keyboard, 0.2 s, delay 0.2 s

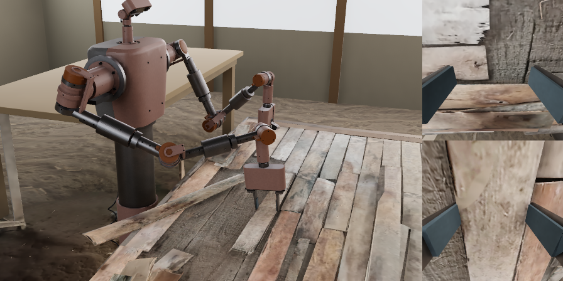R 202 839 1601, 11 99 -3, 93 -12 -34, 69. L 244 775 2126, -2 100 -1, -36 -2 -93, 78. Camera 864, 0 34 94, 100 0 0

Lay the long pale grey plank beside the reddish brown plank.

R> d1 f3 x41
